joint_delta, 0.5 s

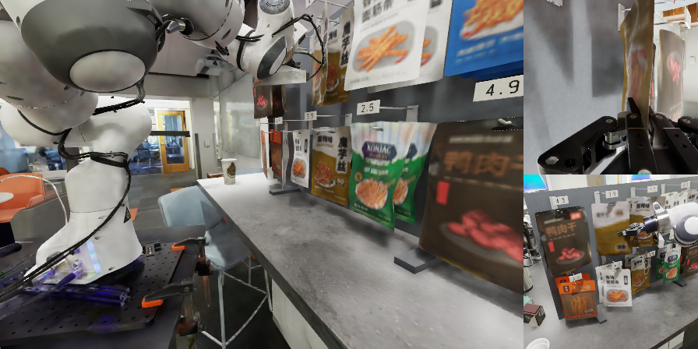R joints 106 -73 -71 -135 -33 163 -34, 521 304 492, 28 93 -25, -96 29 0, 7. Camera 316 -531 291, 13 97 -19, 99 -14 -3

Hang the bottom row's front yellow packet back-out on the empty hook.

R496497501496500502500504
